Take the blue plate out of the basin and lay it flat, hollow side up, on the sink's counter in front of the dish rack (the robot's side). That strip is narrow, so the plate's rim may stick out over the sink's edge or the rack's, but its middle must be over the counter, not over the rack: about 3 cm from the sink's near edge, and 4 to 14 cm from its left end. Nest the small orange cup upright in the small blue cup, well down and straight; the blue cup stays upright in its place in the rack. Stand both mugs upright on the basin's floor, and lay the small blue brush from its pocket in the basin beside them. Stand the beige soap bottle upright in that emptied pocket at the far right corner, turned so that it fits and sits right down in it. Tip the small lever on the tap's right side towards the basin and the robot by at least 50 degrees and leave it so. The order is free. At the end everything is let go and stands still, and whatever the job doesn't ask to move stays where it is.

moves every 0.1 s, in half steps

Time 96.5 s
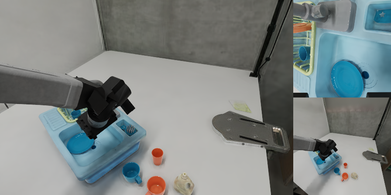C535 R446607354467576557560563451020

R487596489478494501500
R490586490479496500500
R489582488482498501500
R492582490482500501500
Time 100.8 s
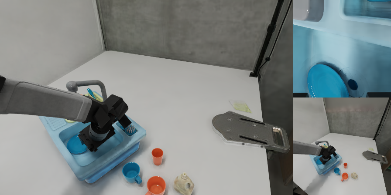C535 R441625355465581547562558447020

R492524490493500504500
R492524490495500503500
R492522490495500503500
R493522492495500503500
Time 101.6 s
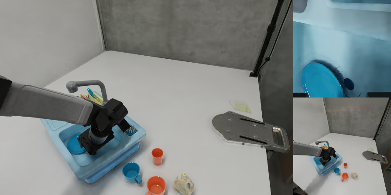C535 R440628353463581545561558446020

R498512497
R498512497
R498512497
R501508497
R500500500
hold
R502498499
R502496499
R503496498
R503494498
R505492497
R503492498
R505490502502500499500
R507488508
R509486511503498498500
R509484516
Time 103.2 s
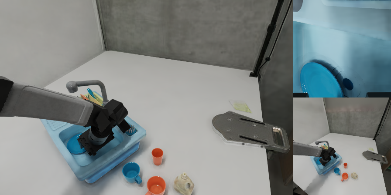C535 R440629353463581545561558445020

R510484517505498497500
R511482519507498496500
R509482516507498496500
R509482516507498496500
R509482516507498496500
R509482516507498496500
R509482516507498496500
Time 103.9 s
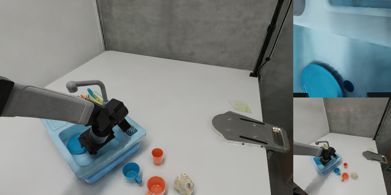C535 R440629354463581545561558446020

R508484514505498497500
R506486510
R503490505
R499494498
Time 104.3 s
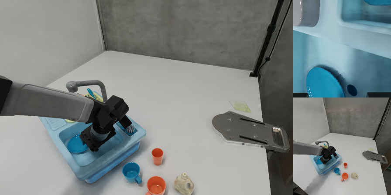C535 R441627356464581547562558447020

R498496497
R498496497
R498496497
R499496498
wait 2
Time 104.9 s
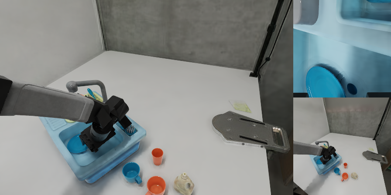C535 R441627356464581546562558447020

hold
hold
R501498502502500499492
R501498502502500499492
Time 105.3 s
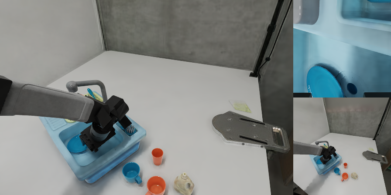C535 R441627356464581546562558447012

hold
R499498503502500499505
hold
hold
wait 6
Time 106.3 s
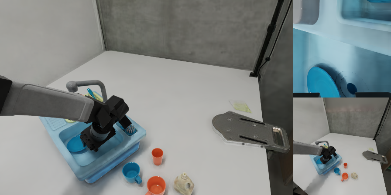C535 R441627356464581546562558447008

R500498500502500499496
hold
hold
hold
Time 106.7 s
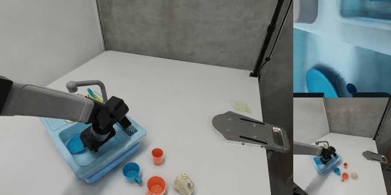C535 R441627355464581546562558447004

R501496502
R501496502
R501496502500500500507
R501496502
R501496502
R501496502
R501496502
R501496502
R501496502
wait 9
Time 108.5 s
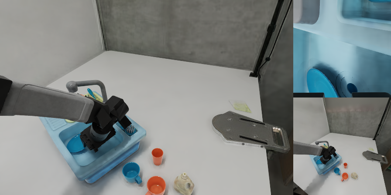C535 R441627356464581546562558447004

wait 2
R505488497
R508476493
R511462491
R512452489
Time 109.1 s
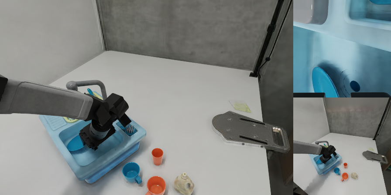C535 R441624356464581546562558448003

R515448485500502500500
R515450482501502502500
R521442472501502506490
R500500500500500500499
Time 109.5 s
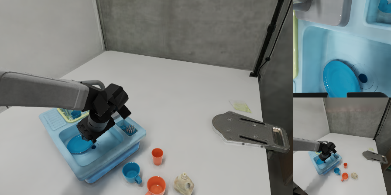C535 R442615356464580548563559449000

R500500500
R496512500
R499512498
R504512495
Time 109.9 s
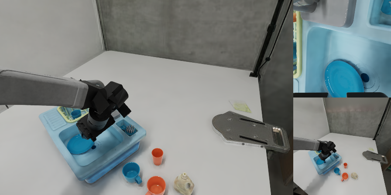C535 R442614356464580548563559449000

R506512494
R506512494
R508528493496506497520
R511542491494510497520
R510556490493512495518
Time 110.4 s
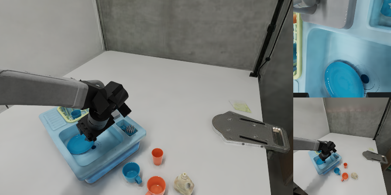C535 R442615356465580549563559449020

R509566488490514494500
R507566484488514495500
R508562489491512496500
R506560490491510496500
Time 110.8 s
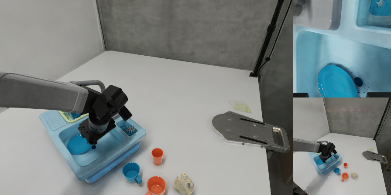C535 R443618356469581549562556446020

R501560490492508498500
R498564488490506499500
R495568487491504500500
R493568483489504501500
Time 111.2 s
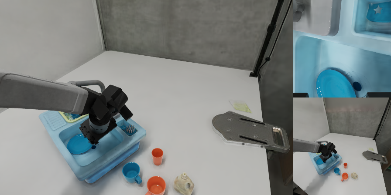C535 R445619357471581550563556446020

R490570483489504504500
R488574479487504505500
R487574477487504505500
R487570477487504505500
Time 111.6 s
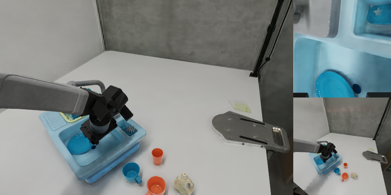C535 R445620358471581551563556446020

R487566477487504505500
R489566476487504505500
R489566476487504505500
R489558476487502505500
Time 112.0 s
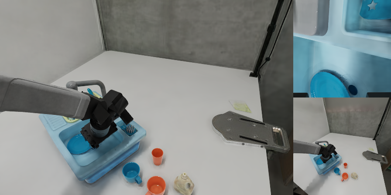C535 R444625356471582549562555444020

R493538483490502503500
R500512496
R503494505
R503492505
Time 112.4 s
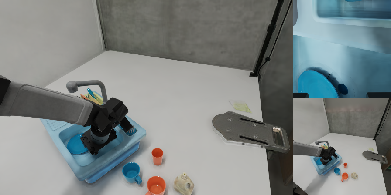C535 R443629354470584546560554441020

R503492505
R499488510503498498500
R493484513505496497500
R490480515506496499500
R485476518509494500500
R485476518508494498500
R486476517508494498500
R488478516506496499500
R492478511505498502500
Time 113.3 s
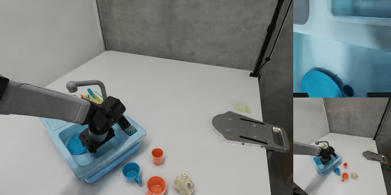C535 R441629356469583546562554443020

R498478508
R503478505
R503478505
R503478505
R500478504
R498480505
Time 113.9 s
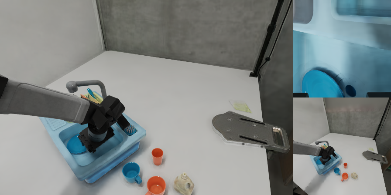C535 R440628356469583546562555443020

R498482505
R497488504
R497496499
R496502497
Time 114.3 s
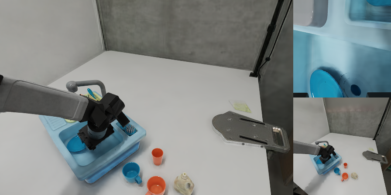C535 R441626357469582548562556445020

R498502497
R498502497
R498502497
R498502497
R498502497
R498502497
R498502497
R498502497
R498502497
R498502497
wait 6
R498500501
R497498502501498502500
R497498502503498501491
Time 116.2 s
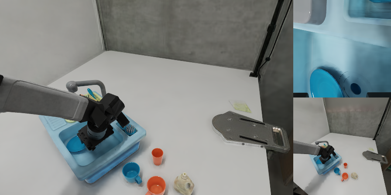C535 R440626357468582547561556444018

R496496505504498503491
R496496505504498503493
R498496505
R500498504
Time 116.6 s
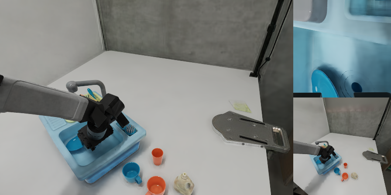C535 R440626357467582548561557445007

R500498504
R500498504
R500498504
R500498504
R500498504
R502498503
hold
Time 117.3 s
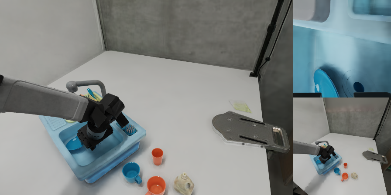C535 R439626357466581548561558445007

R504500503
R504500503
R504500503
R504500503
R504500503
R504500503
R504500503
R504500503
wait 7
R503500501501500497494
R503500501499500498494
hold
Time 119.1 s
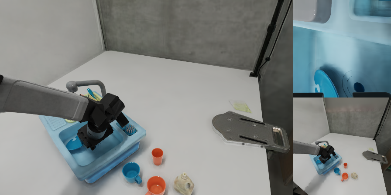C535 R439625357466581548561558446005

hold
hold
R499504498
R499504498
R501504497
R501504497
R501504497
R501504497
R501504497
R501504497
R501504497
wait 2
R497500499501500502514
R496500500502500503506
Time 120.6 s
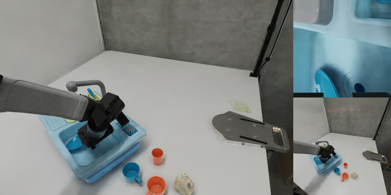C535 R440625357467581548561558446010

R494498501502498503506
R489494501504498507495
R489494501504498507500
R489496501504498507500
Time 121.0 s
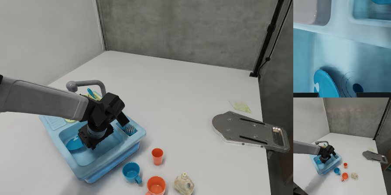C535 R440625357467581548561557445009

R488496502504498507491
R489496501504498507491
R489496501504498507500
R489496501503498505500
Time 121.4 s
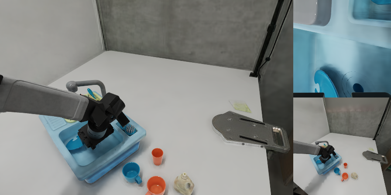C535 R440625357467581549561558446004

R489496501503498505500
R494498501
R496498500
R496500500
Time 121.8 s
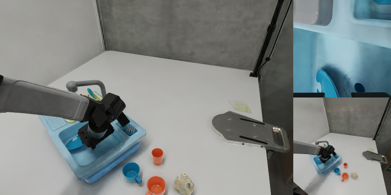C535 R440625357465580549560559446003

R496502500
R496502500
R497502499
R497502499
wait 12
R499500498
R501498497501500502497
R502496499502500503497
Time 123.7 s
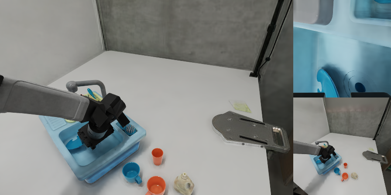C535 R439624357465579550559560447003

R503494498503502505497
R504492500506502506498
R506492499506502506498
R509490500506502506498
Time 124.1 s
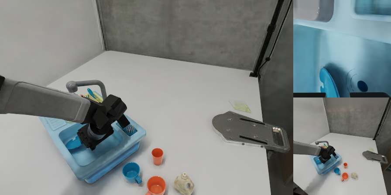C535 R439624357461577551557564448002

R512486500506502506498
R513486499506502506499
R513486499506504506499
R515486498506504506499
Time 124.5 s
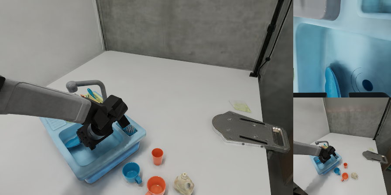C535 R438622357458573553555567450001

R517484497507504508499
R520484498507504508499
R520486498506504506499
R518490499504504503499
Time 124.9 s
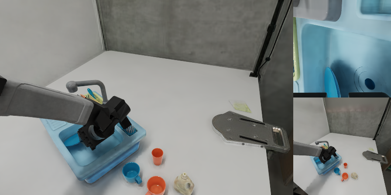C535 R438620357455570556551571452001

R515494498
R515496498
R515496498
R515496498
R515498498
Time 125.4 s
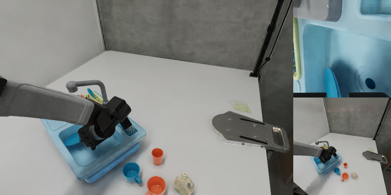C535 R438620357455569556551572453001

R513498499
R512498500
R508498502
R506498503
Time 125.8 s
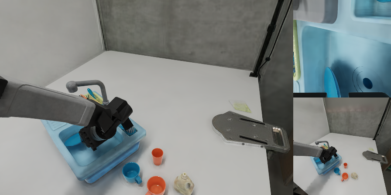C535 R439620357455569557550572452001

R504498503
R505498502
R505498502
R504498503
R504498503
R504498503
R504498503
R504498503
R504498503
R504496503
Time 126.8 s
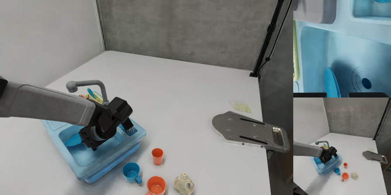C535 R440620357456569557551572452001

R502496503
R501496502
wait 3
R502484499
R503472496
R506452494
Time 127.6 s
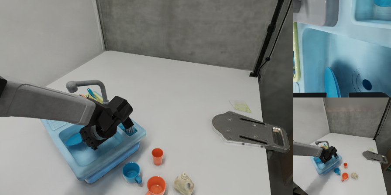C535 R440619357456570557551571452001

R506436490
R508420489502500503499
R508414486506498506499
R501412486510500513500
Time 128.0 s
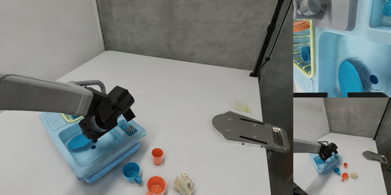C535 R443610357458569559551572453001

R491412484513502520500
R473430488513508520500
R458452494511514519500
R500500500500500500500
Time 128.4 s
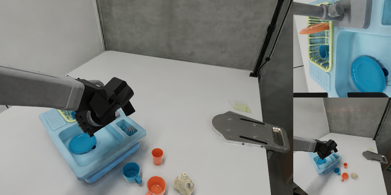C535 R443600355458564564547576455001

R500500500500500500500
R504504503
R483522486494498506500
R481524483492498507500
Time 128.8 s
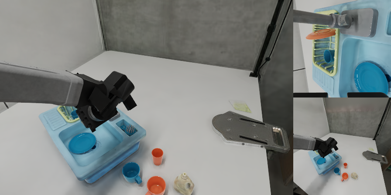C535 R445597358460563566549576457001

R482524485492498507500
R481546483488498502520
R481566483480498497520
R484588484476498490518
R486604487472498486500
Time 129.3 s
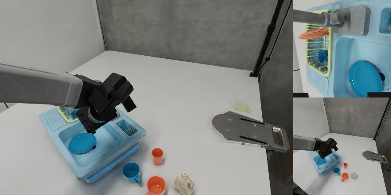C535 R445600357463568564551572453020

R483614486472496486500
R485618485470498487500
R490608485475498489500
R495584487482498492500
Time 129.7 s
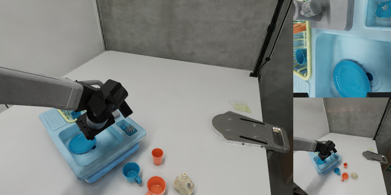C535 R443610356467577555556563446020

R496574489483498491500
R496570489484498493500
R492568490484498493500
R491566491485496494500
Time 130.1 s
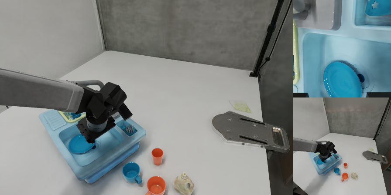C535 R444615355471581551559557443020

R492564493487496493500
R493560495490496494500
R494558497492498498500
R495552498495498498500
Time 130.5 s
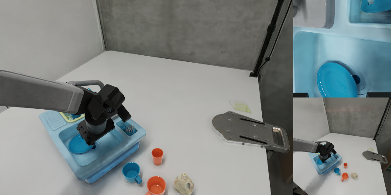C535 R443618355473583549560554441020

R495548496
R494544497
R491542496
R491542496
